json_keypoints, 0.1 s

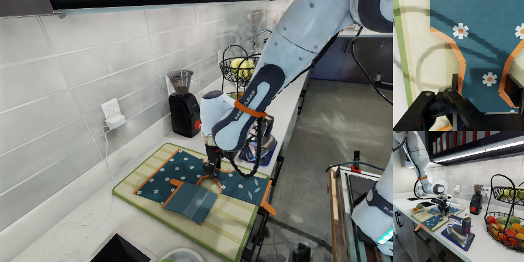R 536 21 29, 1 -1 -100, 6 100 -1, 60. Camera 301 537 603, 43 -72 -54, -88 -47 -7
{"arm": {"points": [535.3, 22.2, 148.6, 533.7, -18.9, 29.0, 538.5, 60.6, 28.1]}}

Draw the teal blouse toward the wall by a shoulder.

{"arm": {"points": [590.0, 23.3, 140.9, 588.7, 3.4, 20.9, 590.7, 42.7, 20.8]}}
